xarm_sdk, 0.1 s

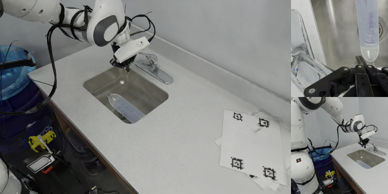R 604 102 122, 21 3 -98, -95 23 -20, 0. Camera 97 -469 690, 53 48 -70, 68 -74 0
arm.set_servo_cartesian([604.1, 102.4, 121.9, -168.5, 4.3, -102.9])
arm.set_gripper_position(3)

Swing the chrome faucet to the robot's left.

arm.set_servo_cartesian([626.4, 142.5, 131.7, -167.6, 6.1, -101.7])
arm.set_gripper_position(4)
